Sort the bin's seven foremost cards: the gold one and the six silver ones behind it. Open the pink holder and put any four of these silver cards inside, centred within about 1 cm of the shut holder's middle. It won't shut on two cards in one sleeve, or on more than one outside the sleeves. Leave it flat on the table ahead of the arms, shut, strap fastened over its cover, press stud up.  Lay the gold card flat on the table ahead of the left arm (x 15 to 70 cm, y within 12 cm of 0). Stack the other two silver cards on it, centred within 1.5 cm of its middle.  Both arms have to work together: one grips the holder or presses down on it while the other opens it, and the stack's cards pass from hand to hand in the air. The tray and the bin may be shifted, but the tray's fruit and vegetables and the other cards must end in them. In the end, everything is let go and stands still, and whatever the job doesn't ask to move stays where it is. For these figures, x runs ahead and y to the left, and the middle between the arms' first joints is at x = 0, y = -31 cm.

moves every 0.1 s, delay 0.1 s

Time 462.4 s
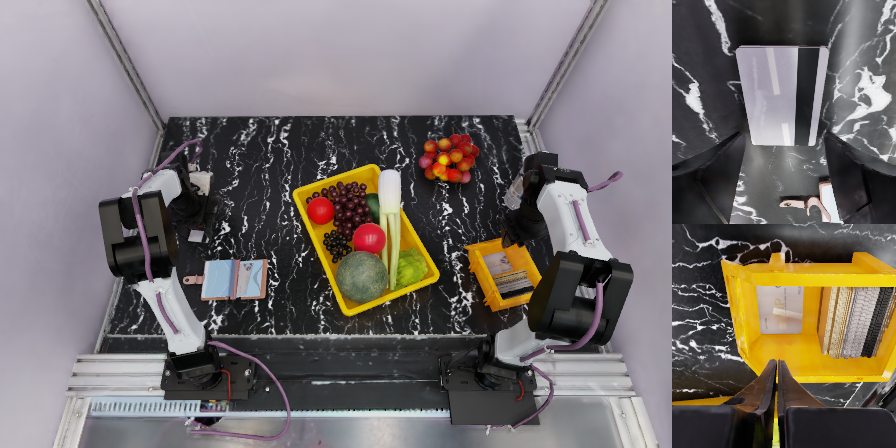C560 R599711360523597506525500403000 L408737383500598518599502489064

hold
hold
hold
hold
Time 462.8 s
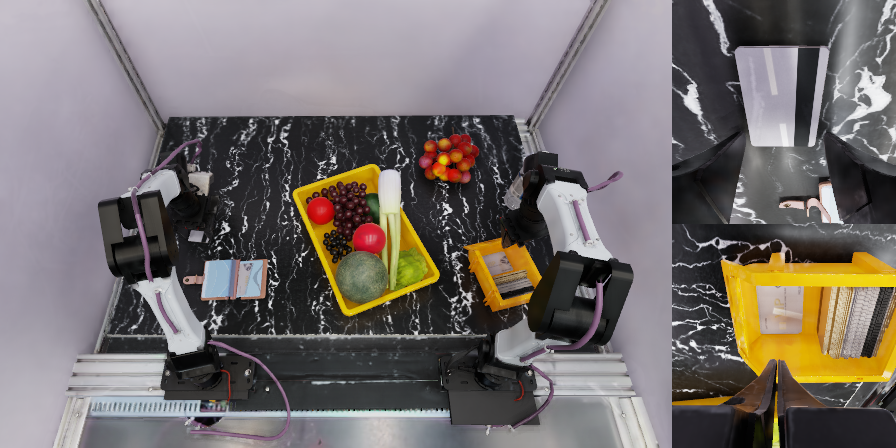C560 R599711360523597506525500403000 L408738382501598518599501489064

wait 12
L500499500500500501500
hold
hold
hold
hold
hold
L499499500500500502496
hold
hold
hold
hold
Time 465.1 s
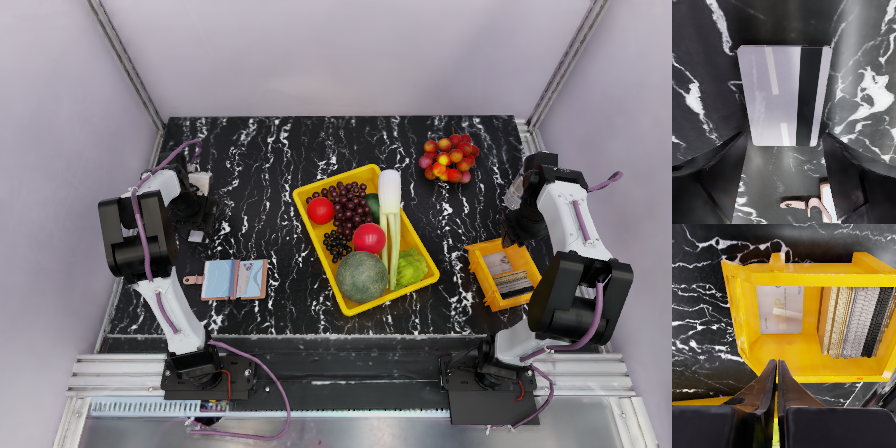C560 R599711360523597506525500403000 L407738382500598517599502490061

hold
L501500500500500500495
L501500500500500500495
hold
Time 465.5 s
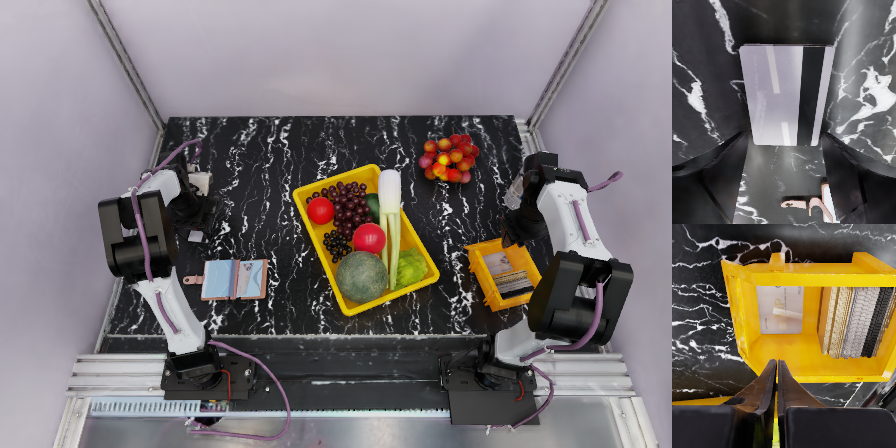C560 R599711360523597506525500403000 L407738382499599517599503490059

hold
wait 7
L500500500500500500495
L500500500500500500495
hold
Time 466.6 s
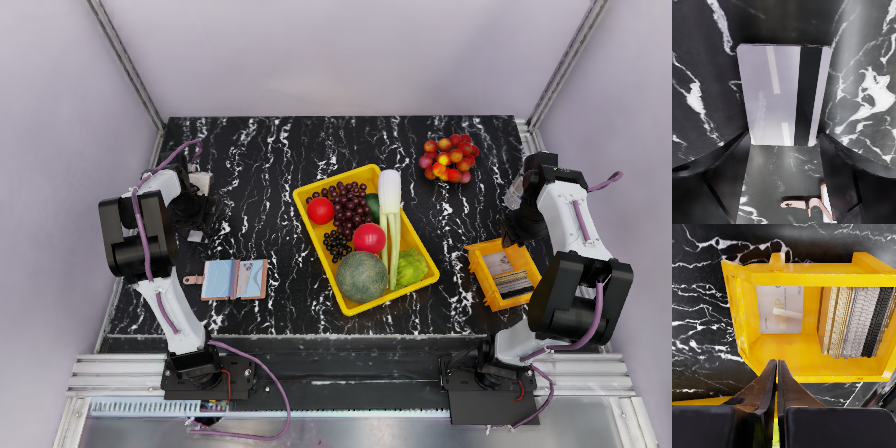C560 R599711360523597506525500403000 L407738382499599517599503489055

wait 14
L500498500
L500495500
L500493500
L500490500
L500486500
L500482501
L500482503
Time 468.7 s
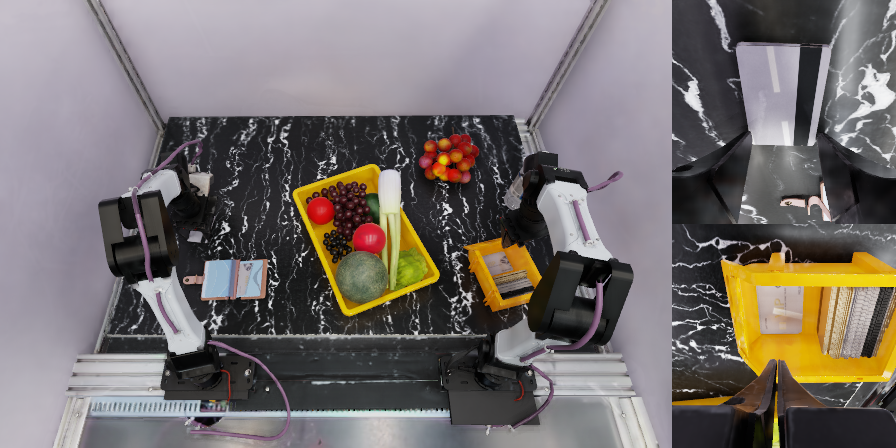C560 R599711360523597506525500403000 L407738381500599515599502489054

L499482506503500500500
L498484508504500500500
L498485508504500501500
L498485509505500501500
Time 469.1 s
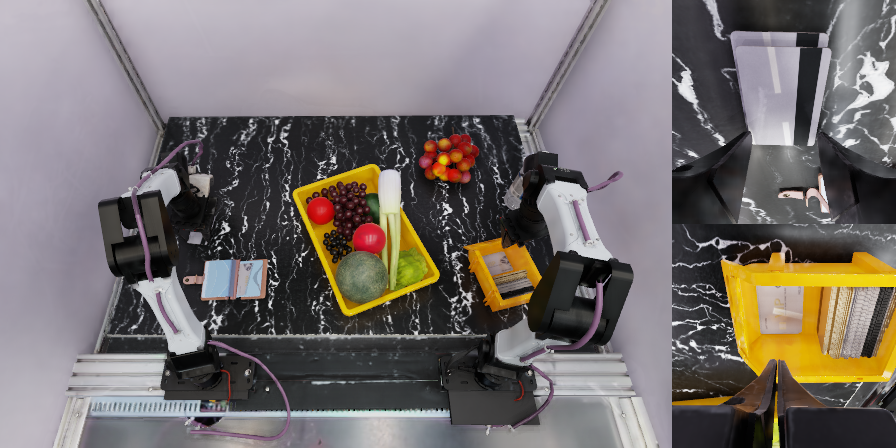C560 R599711360523597506525500403000 L408737380500599513599501489054

L498485509505500501500
L498486508505500501500
L499490506503500500500
L500496503
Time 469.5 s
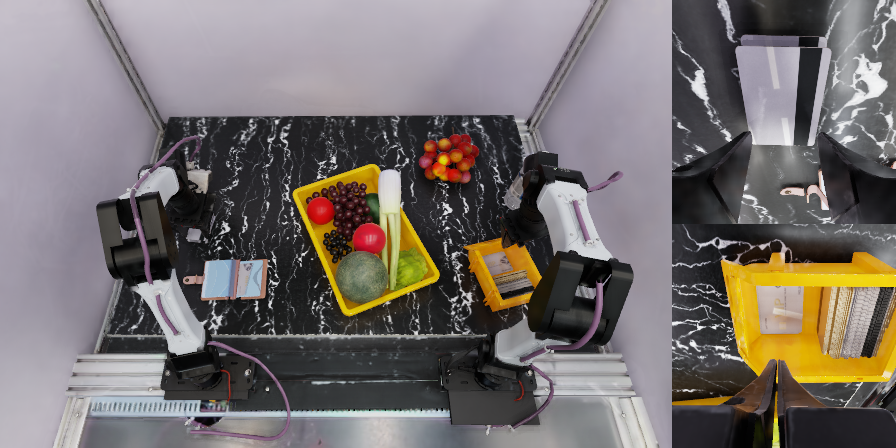C560 R599711360523597506525500403000 L407734382499599517599503489054

hold
L501504498
L501504497
L501504498
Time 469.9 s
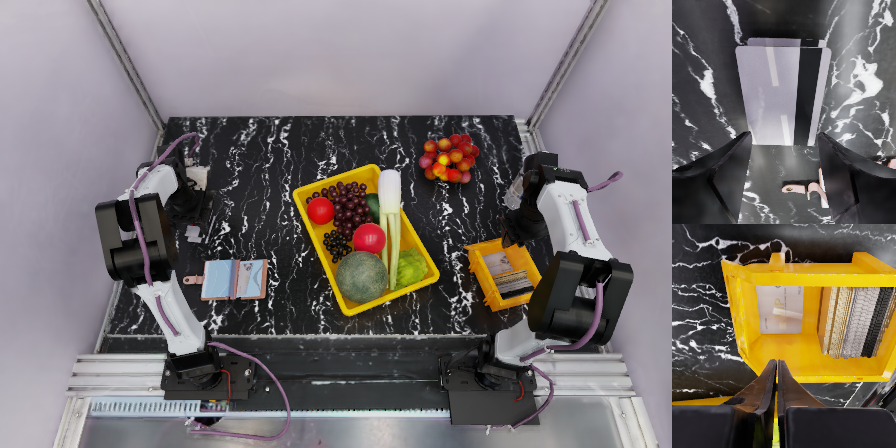C560 R599711360523597506525500403000 L407732383499598518599503489054

L500504499
L500504499
L501504499
L501504499
L501504499
L500504499
R498494500501499500500 L500503499
R496488501502498500500 L500503499
R493480502504497500500 L501503499
R490472503506496501500
R486464505508494501500
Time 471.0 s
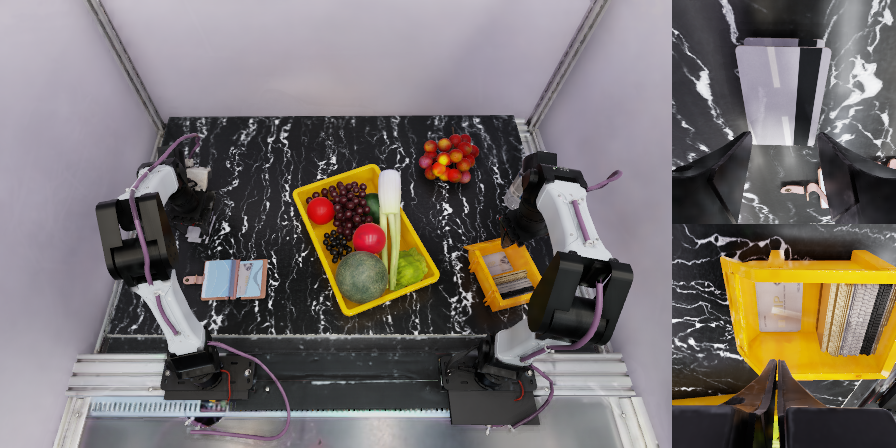C560 R598710360523597506526500403000 L407733383500598517599502489054

R483461505509492502500
R474464505509489503500
R468470505509486504500
R457476507509482505500
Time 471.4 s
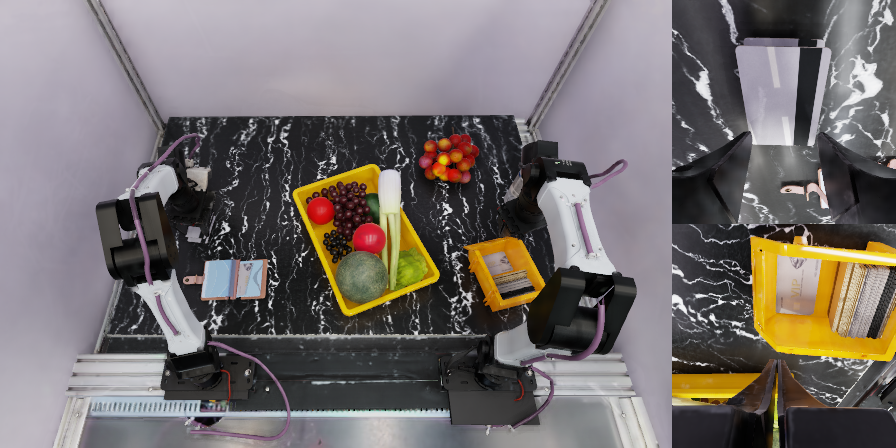C560 R593701362522596515532508406000 L407733383500598517599502489054

R450480511510479506500
R443480514511477507500 L500495499
R439480518513476508500 L500490499
R435478522515476509500 L504486498500500498500
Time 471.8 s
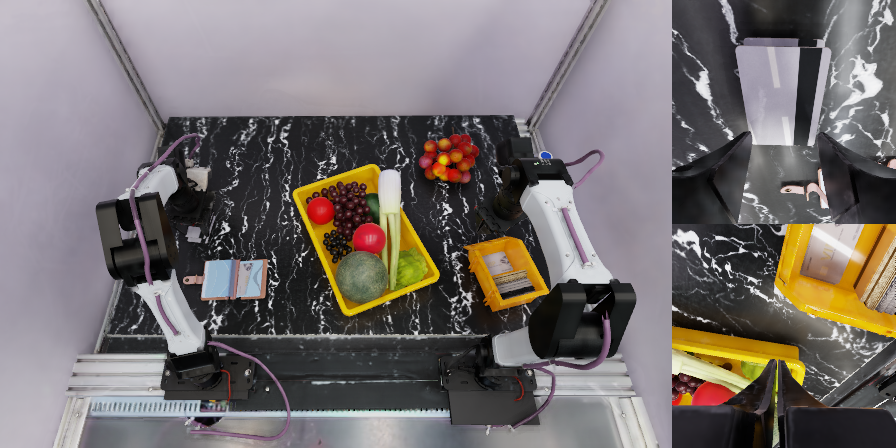C560 R578698363513596523550514415000 L407733382500599517599502489054

R432476525517476510500 L507483498501500495500
R429475527517477512500 L513481498501500492500
R428475528516478513500 L518480497502499489500
R426477528515479514500 L522478496502499487500
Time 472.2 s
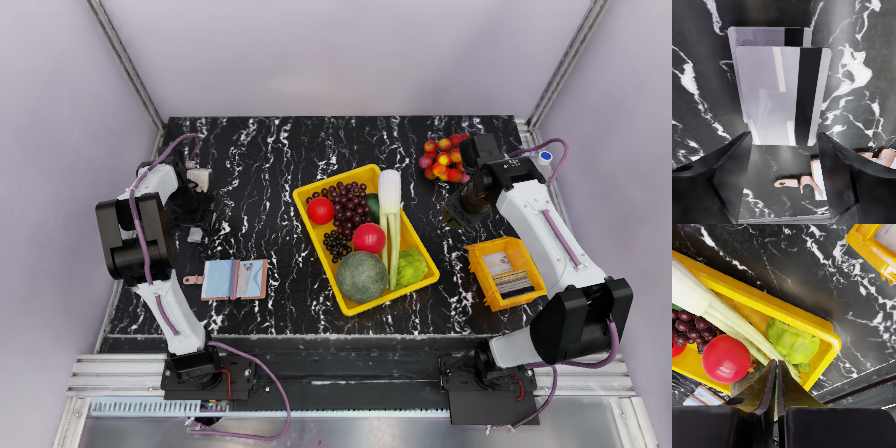C560 R558694367498594535568527431000 L410732381505599514599497489054

R425480528514480514500 L523477495503499486500
R424484526513481515500 L524475495503499485500
R423484525512482516500 L525473495503500485500
R422486523512484517514 L525474494502500485500
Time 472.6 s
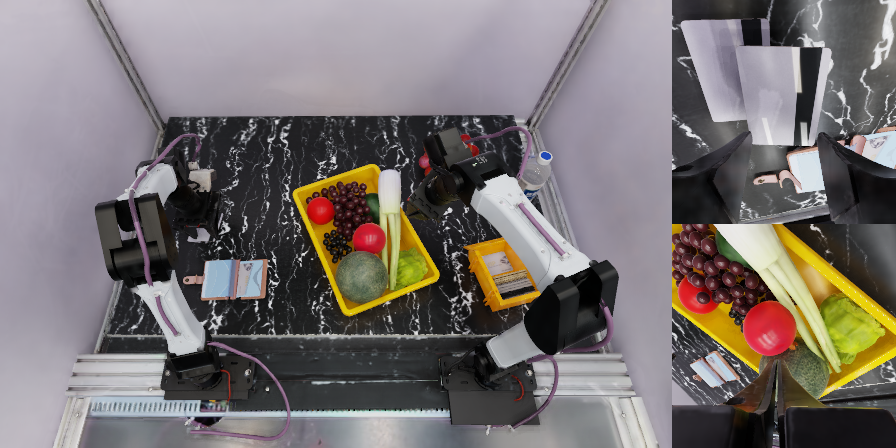C560 R538692371481589541577539449000 L416731379517598513598484489054

R420487522512485518506 L525475493502500485500
R419490518512486519507 L525475494502499485500
R417491517512486520500 L526474494502499484500
R416493515511487521506 L527474493501500484500
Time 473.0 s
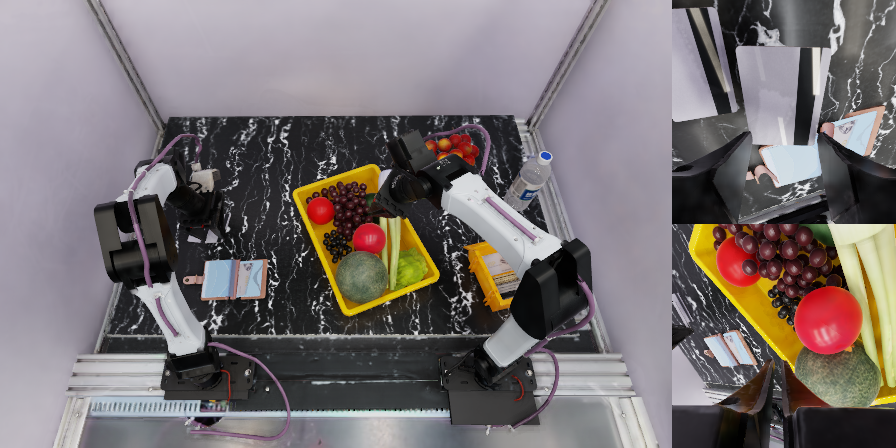C560 R514694374463583541579552466005 L423728376532594511595470489054

R415496514510487522505 L527475492500500484500
R415498512510488522508 L527475491500501484500
R414498511509488523505 L526475492500501484500
R414496509509489523508 L524476493500501486500
